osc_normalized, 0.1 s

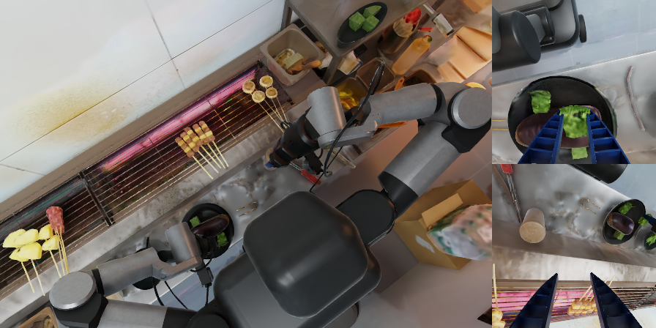R 263 -153 314, 12 32 -94, -37 89 25, 44. L 155 199 86, -12 2 -99, 20 98 -1, 27. Camera 140 24 1123, 18 -13 -98, -57 -82 0

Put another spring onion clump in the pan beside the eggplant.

[0.008, -0.162, 0.083, -0.042, -0.021, -0.046, 0.12, -0.015, -0.033, 0.005, 0.013, 0.014, 0.026, 0.76]
